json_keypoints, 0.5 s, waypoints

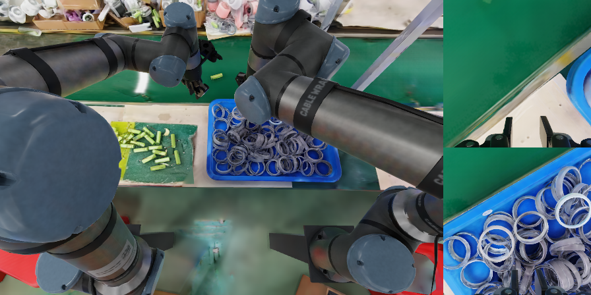R 454 -98 176, 0 0 -100, -50 -87 0, 19. L 543 104 86, 0 0 -100, -65 -76 0, 29. Camera 69 3 747, 36 0 -93, 1 -100 0
{"right": {"points": [454.0, -98.2, 296.1, 463.7, -81.0, 176.1, 444.0, -115.0, 176.1]}, "left": {"points": [542.6, 104.9, 206.5, 526.7, 85.9, 86.5, 558.6, 123.0, 86.4]}}

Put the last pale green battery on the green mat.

{"right": {"points": [453.8, -98.4, 295.9, 463.6, -81.1, 176.0, 443.9, -115.2, 175.9]}, "left": {"points": [696.7, 27.3, 198.9, 673.7, 18.6, 78.9, 720.3, 35.1, 78.9]}}
